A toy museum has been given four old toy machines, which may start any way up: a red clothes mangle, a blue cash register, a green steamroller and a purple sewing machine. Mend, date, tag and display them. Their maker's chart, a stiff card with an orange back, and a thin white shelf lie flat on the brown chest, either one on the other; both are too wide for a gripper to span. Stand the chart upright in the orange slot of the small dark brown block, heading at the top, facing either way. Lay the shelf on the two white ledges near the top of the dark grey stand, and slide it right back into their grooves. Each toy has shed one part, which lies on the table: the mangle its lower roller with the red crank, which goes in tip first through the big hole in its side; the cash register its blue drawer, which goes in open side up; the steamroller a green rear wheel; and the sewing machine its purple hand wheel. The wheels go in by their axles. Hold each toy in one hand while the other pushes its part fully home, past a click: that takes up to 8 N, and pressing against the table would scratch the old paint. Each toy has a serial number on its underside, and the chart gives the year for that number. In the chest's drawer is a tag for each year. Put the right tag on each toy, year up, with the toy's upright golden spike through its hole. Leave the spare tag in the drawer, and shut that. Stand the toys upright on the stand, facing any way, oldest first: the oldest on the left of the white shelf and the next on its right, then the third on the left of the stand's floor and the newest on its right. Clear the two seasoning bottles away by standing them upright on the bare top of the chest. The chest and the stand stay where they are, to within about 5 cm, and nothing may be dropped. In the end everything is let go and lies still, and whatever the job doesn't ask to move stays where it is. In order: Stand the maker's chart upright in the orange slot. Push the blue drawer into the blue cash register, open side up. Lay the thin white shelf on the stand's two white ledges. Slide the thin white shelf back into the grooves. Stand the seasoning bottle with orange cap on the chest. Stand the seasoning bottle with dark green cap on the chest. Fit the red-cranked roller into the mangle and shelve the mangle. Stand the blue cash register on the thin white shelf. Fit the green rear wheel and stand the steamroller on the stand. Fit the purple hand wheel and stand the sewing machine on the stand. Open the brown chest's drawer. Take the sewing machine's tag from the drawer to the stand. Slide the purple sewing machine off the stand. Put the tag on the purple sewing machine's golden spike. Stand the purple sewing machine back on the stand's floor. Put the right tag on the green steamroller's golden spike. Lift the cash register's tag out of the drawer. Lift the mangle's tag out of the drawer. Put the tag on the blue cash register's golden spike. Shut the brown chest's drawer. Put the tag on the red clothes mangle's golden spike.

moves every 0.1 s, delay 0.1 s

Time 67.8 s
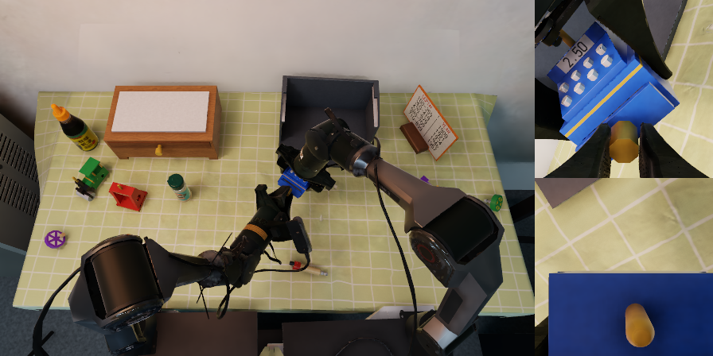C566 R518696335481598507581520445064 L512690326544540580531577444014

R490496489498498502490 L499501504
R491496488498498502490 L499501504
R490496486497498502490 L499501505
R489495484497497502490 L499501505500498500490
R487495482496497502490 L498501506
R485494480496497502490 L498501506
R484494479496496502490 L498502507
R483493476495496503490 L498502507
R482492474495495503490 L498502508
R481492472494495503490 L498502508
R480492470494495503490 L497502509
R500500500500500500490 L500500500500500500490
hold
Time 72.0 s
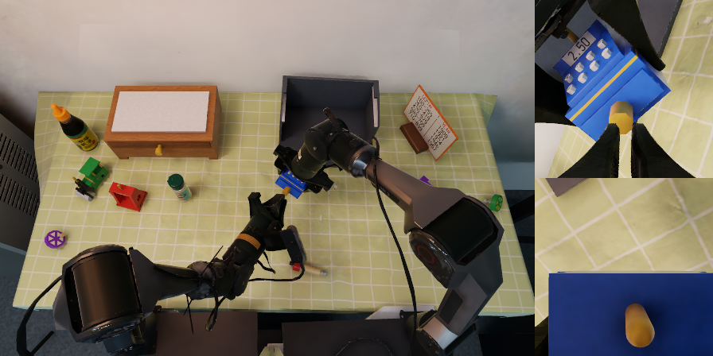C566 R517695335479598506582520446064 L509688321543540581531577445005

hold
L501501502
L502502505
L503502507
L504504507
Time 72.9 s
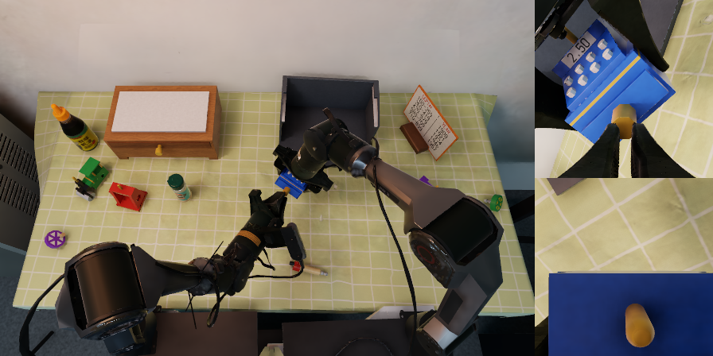C566 R516695334480598506582520446064 L509689322544540581530578445005

R496498491 L503502504
R496497491498499501490 L503502504
R494496490 L503502505
R493496488498499502490 L503502505
R492496487497499502490 L503502506
R490495485497498502490 L502502506
R489494483497498502490 L502502507499497499500
R489494482496498502490 L502503507499497499500
R487494479496497502490 L502503507500497499500
R485493477495497503490 L502503508
R485493476495497503490 L502503508
R484492474495496503490 L502503509500497499500
R482491471494496503490 L501503509500497499500
R482491470494496503490 L501503510500497499500
R500500500500500500490 L500500500500500500500
hold
R498499497
R497499497
R499499498 L499500498
R500499500500501500490 L499498496
R501499501 L498497493500499499500
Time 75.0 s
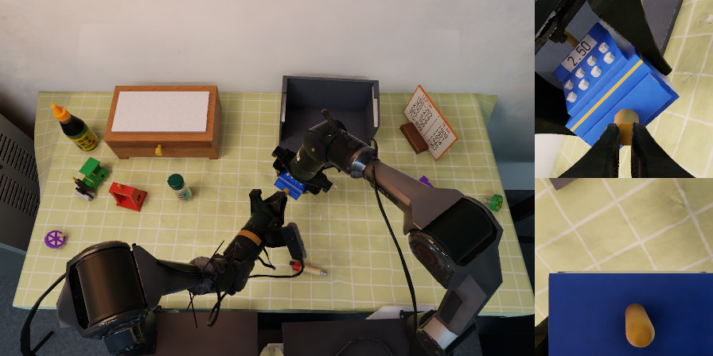C566 R516695334480598505582520447064 L509689323544540581530578445005

R503499503501501500490 L498496492
R503499504 L498496491
R502499503 L498496495
R502499502 L499497497
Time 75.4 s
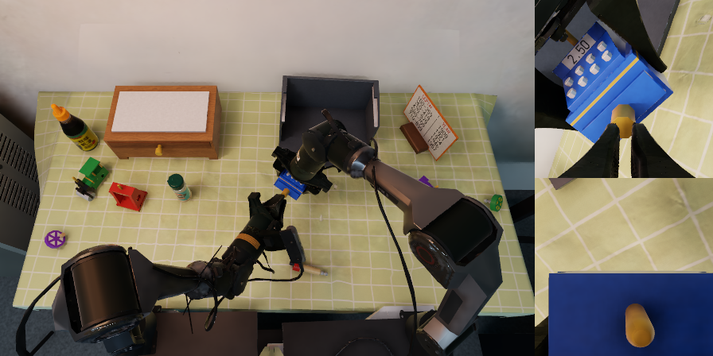C566 R516695334480598505582520447064 L509688320543541580530578445005

R502499502 L499497499
R502499502 L500497499
R502499502 L500497499
R502499502 L500498499
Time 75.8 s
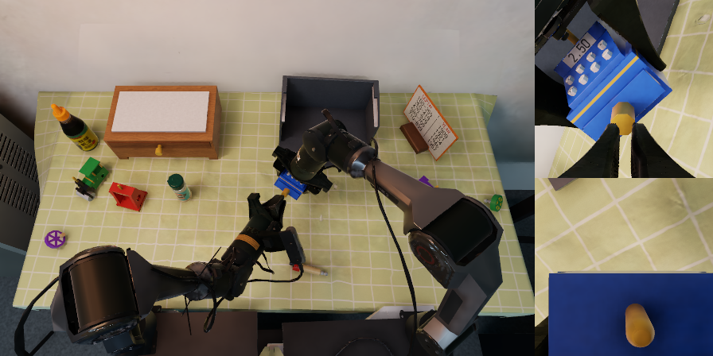C566 R516695334480598505582520447064 L508688320543541580530578445005

L500498500
L499498500
hold
hold
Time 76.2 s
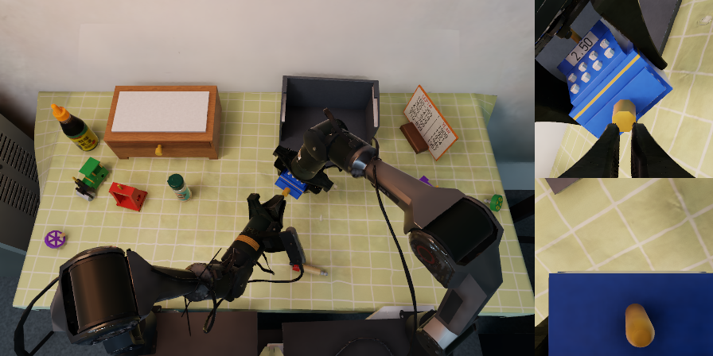C566 R516695334480598505582520446064 L508688320543540581531578445005

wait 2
L502501503
L503502505
L504503507
L505504508
L507505510
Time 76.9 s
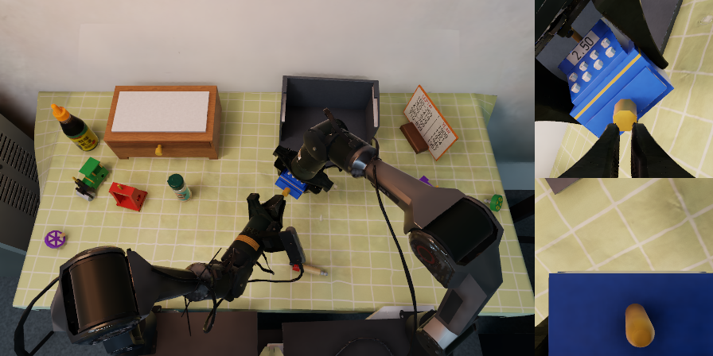C566 R517695334480598505582520446064 L508688320543540581531578445005

L507505510
R497499497 L506504509
R495498494499500501490 L504503507
R493498491498499501490 L503503506499499500500
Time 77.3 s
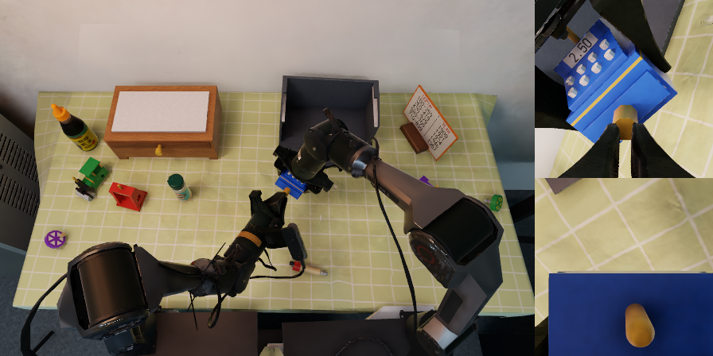C566 R517695334480598505582520446064 L509689322543540581531578446005

R493497489 L503503506
R491496487498499502490 L503503506
R490496486497499502490 L502504506
R488495483497498502490 L502505507
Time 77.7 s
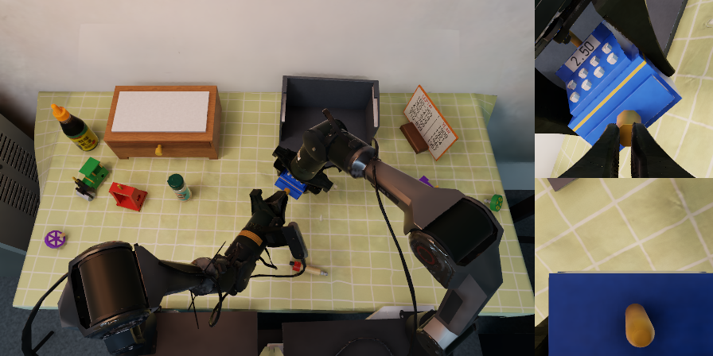C566 R516695334480598505582520447064 L510688323543539581531578446005

R486494480496498503490 L501505507
R484494477495497503490 L501505508499498500500
R483493474495497503490 L501506509
R481493471494496503490 L501506509
R479492468494496503490 L500506510
R479492469494496503490 L500506510499497500500
R478491466493495504490 L500506510499497501500
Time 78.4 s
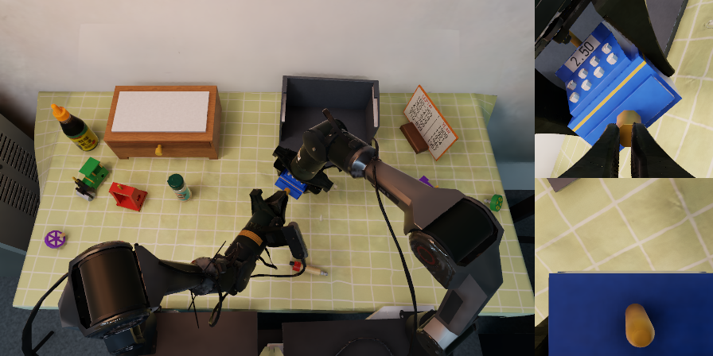C566 R516695334480598506582520447064 L510688323543539581531578446005

R476491464492495504490 L500506511499497501500
R476491463492495504490 L500506511499497501500
R475490460492494504490 L500506512499497501500
R473489458491494504490 L500507512499497501500
R473489457491494505490 L500507512499497501500
R500500500500500500490 L500500500500500500500
hold
R497499496
R496499495 L499501502
R497499497 L498500500
R498500498499501501490 L497500496
R499500500 L496499494
R499501501500501501490 L496498492499500501500
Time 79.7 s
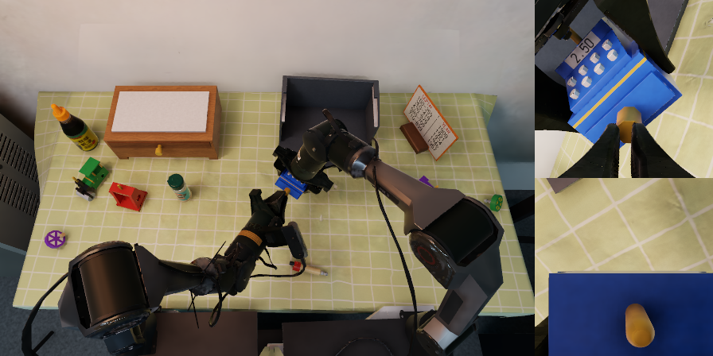C566 R516695334480598506582520447064 L509688323543539581532578446005

R499501501 L498497492
L499498495
L500501496
R499501499 L500502497
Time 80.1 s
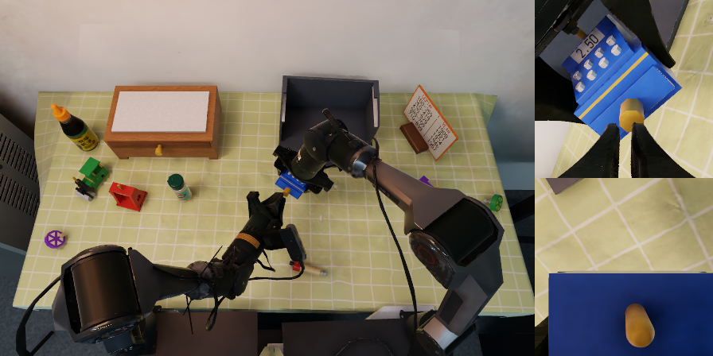C566 R517695334480598506582520447064 L508687321542539582532578446005

R499501498 L501502497
R499501498 L501502497
L501502497
L500501498
hold
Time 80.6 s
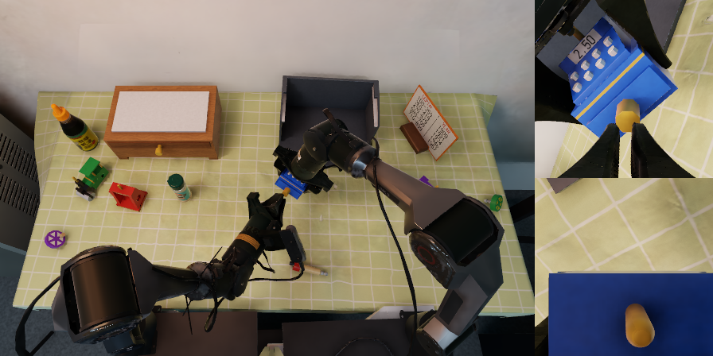C566 R516695334480598506582520446064 L508687321542540581532578446005

hold
hold
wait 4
L496496491
L491492483
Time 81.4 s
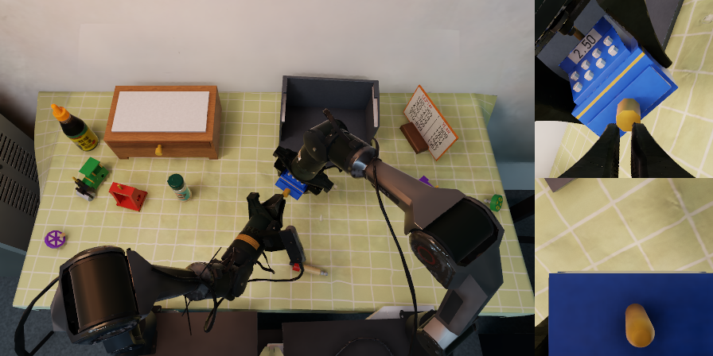C566 R517695334480598505582520446064 L508687320543540581531578445005

R493489504501496506490 L484494483501502502500
R486479507503491511490 L478498488503504504500
R480469511504487515490 L476506500505506507500
R479464513505486516490 L479509508507508508500
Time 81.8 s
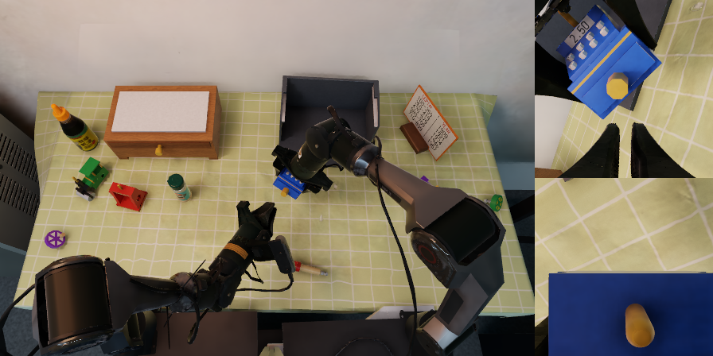C566 R514693334473596504583525451064 L502687315543542580527579444005

R484470510505489513490 L485507511506507506500
R488476506503491510490 L489507511505506505500
R491481504502493508490 L491510510504506505500
R492483505502494507490 L491511510503505505500
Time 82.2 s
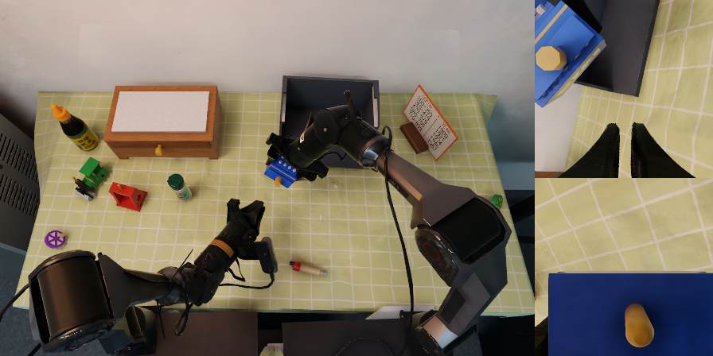C566 R509685337460591504584539462064 L497690318546541579517583447005

R493485504502495506490 L493510508503504504500
R495489503501496504490 L496507506502503502500
R498493502500498502490 L496506505502502501500
R499495502 L496506506502502501500
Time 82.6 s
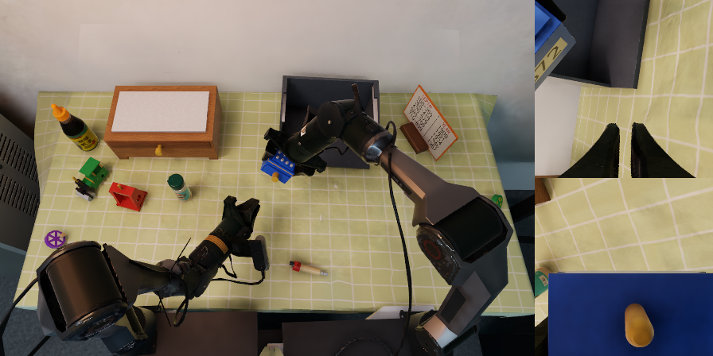C566 R507681338454589504583544466064 L494692320548541578510585449005

R500497502 L495507506502502502500
R499498502 L495507506502503502500
R500498502 L495506506501503502500
L497504504
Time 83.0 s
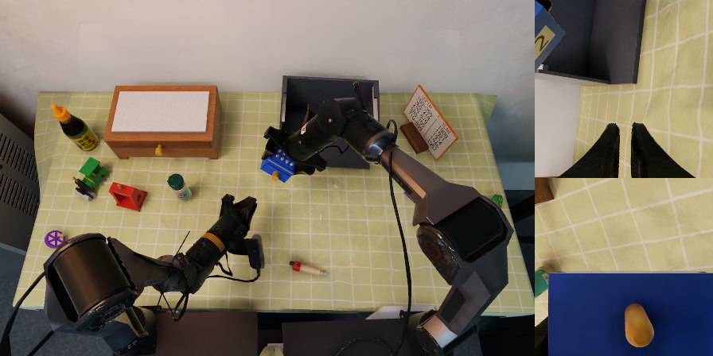C566 R507680339454589503583545467064 L492694321549541577507586450005

L499503502
L500503501
L500503501
L499503502
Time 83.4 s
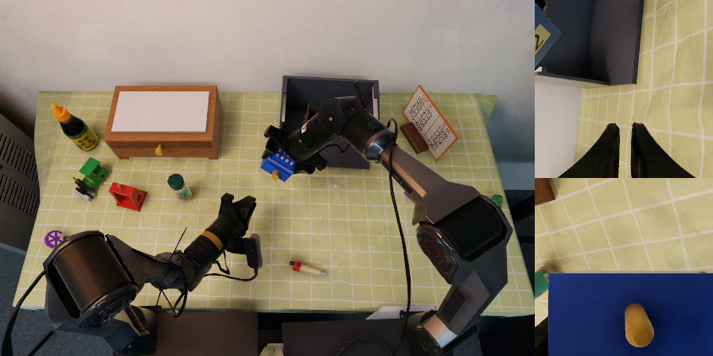C566 R507680339454589503583545467064 L492694322550541576505586450005

L499503502
L500501501
L500500501
hold
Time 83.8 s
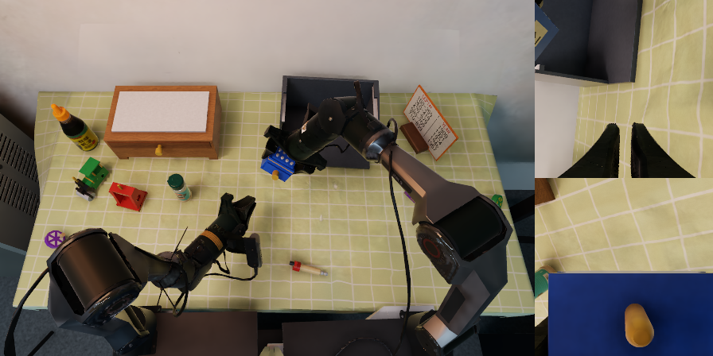C566 R507680339454589503583545467064 L492695322550541576506586450005

hold
hold
hold
R495503496502498498490 L492494508497494497500
R490506492504495497490 L485488516494489494500
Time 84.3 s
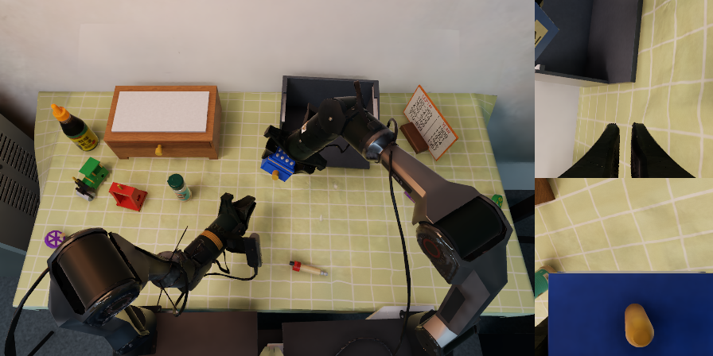C566 R507680339454589503583545467064 L492695322550541577506586450005

R488509490505494496490 L479482520491485491500
R486511490506494495490 L476478523491482488500
R488512491506495495490 L475475521490482487500
R490511492506496495490 L474474518490483486500
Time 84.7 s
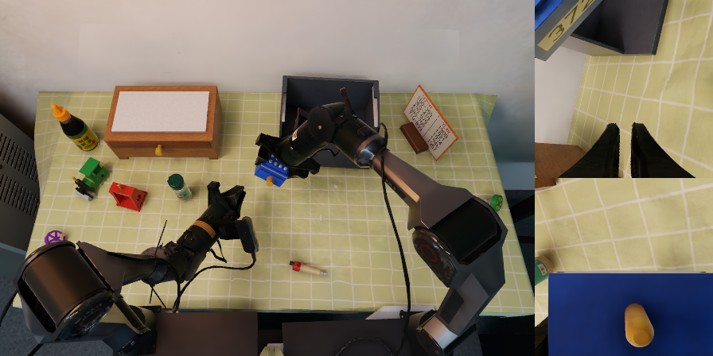C566 R502682336456590504586543474064 L485691328541544580522580445005

R491511493505496495490 L475472514490484484500
R491511493505496496490 L475470511490484484500
R491511493505496496490 L476468507490485483500
R490511493505496495490 L476466504490486482500
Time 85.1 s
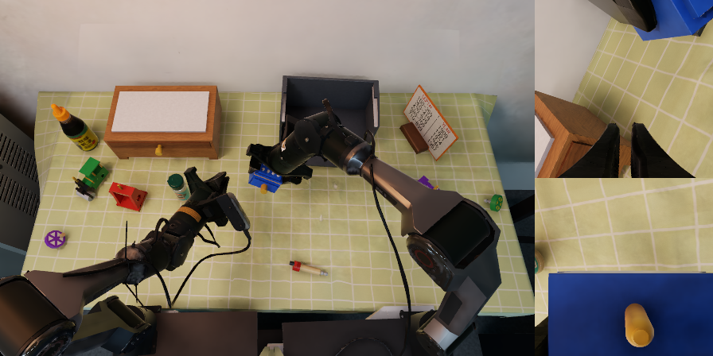C566 R499684333460591505589541481064 L476682333532547582544569443005

R489512492506495495490 L477465500491487480500
R487512491507495495490 L478464496491488480500
R484513490508493494490 L477464492492489481500
R482515488509492493490 L476466489493489481500
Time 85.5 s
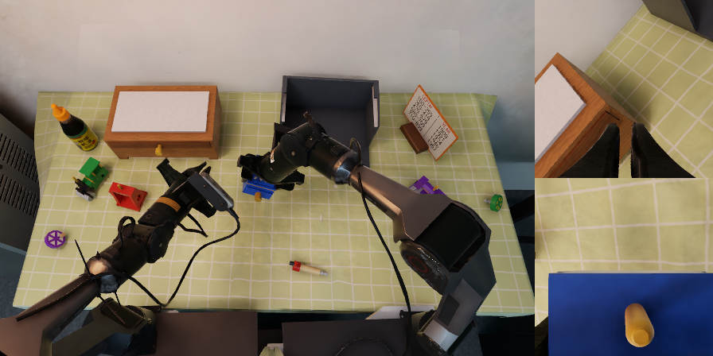C566 R495687330464593507592537488064 L467672333529550582566551445005

R479517485510491492490 L474470485494487481500
R476517484511490492490 L472473483494487481500
R473517483512488492490 L471477481494486482500
R471516482513487492490 L471479479494486483500
